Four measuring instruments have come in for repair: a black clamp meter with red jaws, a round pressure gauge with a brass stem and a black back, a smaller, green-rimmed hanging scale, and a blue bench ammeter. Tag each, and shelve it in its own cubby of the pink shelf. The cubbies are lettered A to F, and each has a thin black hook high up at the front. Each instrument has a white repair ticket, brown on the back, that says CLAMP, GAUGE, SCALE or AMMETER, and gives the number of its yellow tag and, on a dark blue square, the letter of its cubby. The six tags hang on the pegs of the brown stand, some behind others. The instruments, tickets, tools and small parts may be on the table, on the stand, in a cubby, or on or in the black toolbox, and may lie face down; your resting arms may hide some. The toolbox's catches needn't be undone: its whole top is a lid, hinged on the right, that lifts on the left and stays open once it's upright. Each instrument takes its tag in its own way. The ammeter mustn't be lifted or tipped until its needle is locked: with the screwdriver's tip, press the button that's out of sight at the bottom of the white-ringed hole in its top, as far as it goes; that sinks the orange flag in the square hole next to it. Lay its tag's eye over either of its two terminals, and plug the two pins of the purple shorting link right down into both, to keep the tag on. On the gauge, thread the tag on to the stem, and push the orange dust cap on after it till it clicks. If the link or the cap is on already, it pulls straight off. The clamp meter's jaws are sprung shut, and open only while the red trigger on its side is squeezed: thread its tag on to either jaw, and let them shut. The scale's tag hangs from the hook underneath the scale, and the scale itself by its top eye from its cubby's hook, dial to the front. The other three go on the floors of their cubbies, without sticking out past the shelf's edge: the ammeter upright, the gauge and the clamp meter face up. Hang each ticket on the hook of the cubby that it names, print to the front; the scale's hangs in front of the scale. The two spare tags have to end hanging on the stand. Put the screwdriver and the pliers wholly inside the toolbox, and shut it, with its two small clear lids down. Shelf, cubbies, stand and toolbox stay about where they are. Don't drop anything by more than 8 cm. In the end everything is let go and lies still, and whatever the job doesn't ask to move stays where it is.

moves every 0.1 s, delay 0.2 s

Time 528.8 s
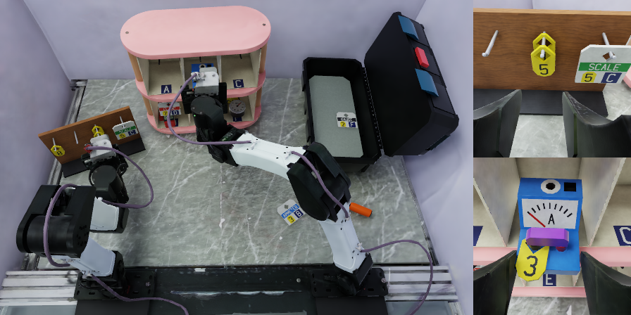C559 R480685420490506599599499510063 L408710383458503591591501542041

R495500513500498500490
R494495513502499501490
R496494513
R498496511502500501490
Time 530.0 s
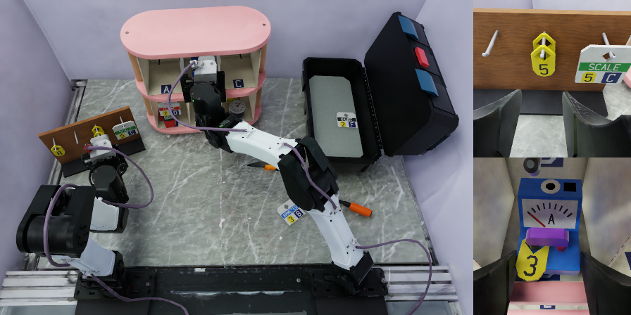C559 R479687429490506599599498510063 L408710383458503591591501542041

R498500501
hold
hold
hold
hold
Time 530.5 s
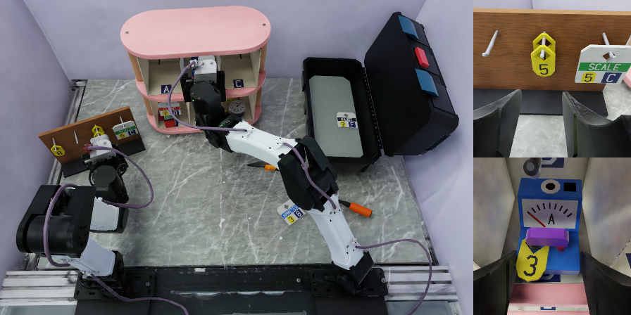C559 R479687430490506599599498511063 L408710383458503591591501542041

R499500500500499501514
R499500500500500501511
R499500500500500501510
hold
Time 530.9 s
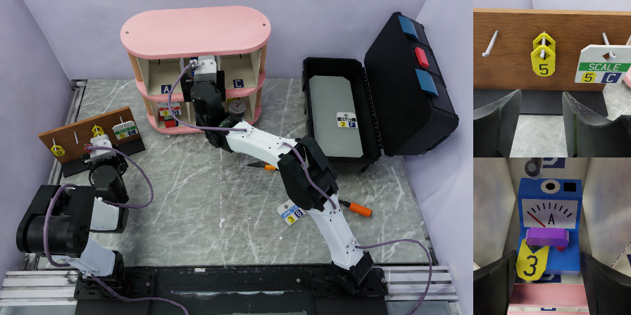C559 R479686430489506599599499511073 L408710383458503591591501542041

R501504499
R501505499
R503502490499501500500
R506499480500502500500
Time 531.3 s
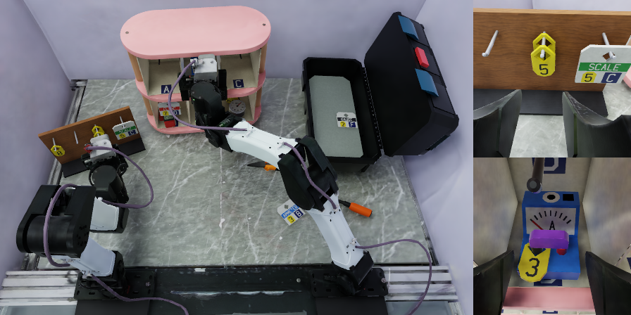C559 R479685430489505599599500511073 L408710383458503591591501542041

R507498470
R509492463
R506484466
R504483467
R505483471501502502500
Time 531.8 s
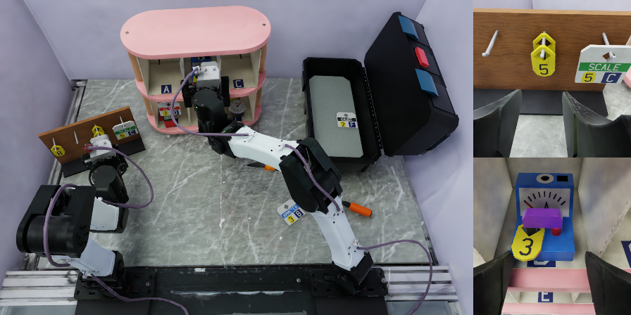C559 R480688423489506599599498511073 L408710383458503591591501542041

R508485472
R507483475
R505482477501501502500
R504483479
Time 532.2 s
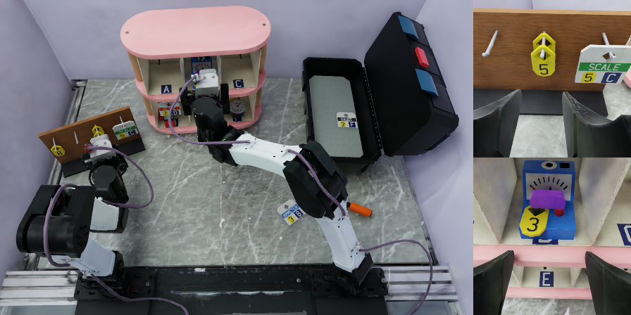C559 R481688418489507599599497511073 L408710383458503591591501542041

R505485480
R504486480
R504487480
R504487480501500502500
